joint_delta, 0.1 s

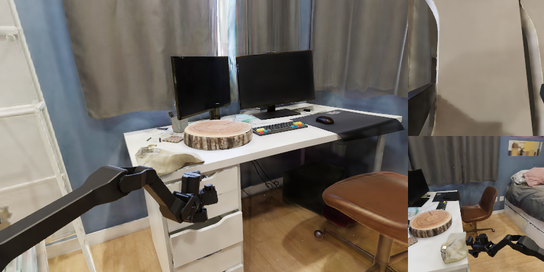R joints 30 176 115 43 -23 75, 550 394 -110, 57 78 -27, -5 -30 -95, 86. Camera 227 -358 357, 42 86 -28, 89 -46 -8

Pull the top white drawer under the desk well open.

R480467421515500483500
